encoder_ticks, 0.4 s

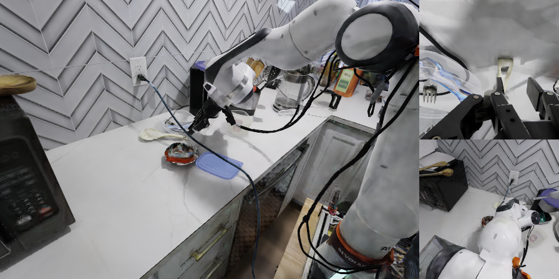R joints -14 14 2 -119 58 143 -96, 656 -64 55, 45 41 -79, -64 77 4, 34. Camera 163 511 504, 47 -69 -55, -80 -60 7
1890,2205,2068,698,2709,3677,952,34

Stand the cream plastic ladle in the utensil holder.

1899,2232,2082,705,2738,3726,926,33
